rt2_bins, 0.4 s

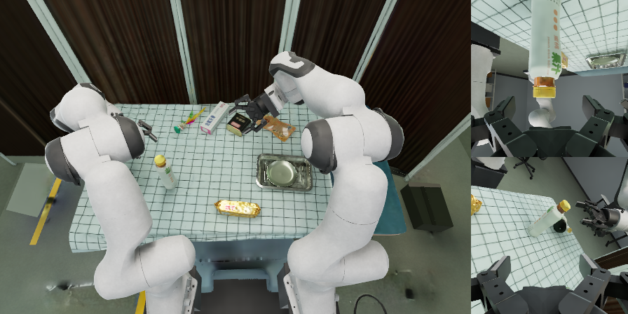R 537 -5 252, -32 83 -46, 48 56 67, 85. L 454 341 218, -53 -74 -41, 82 -58 -2, 85. Camera -154 18 1123, 52 -1 -85, -3 -100 -1

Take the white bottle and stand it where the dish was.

1 128 128 128 128 128 128 0 128 128 128 128 128 128 1
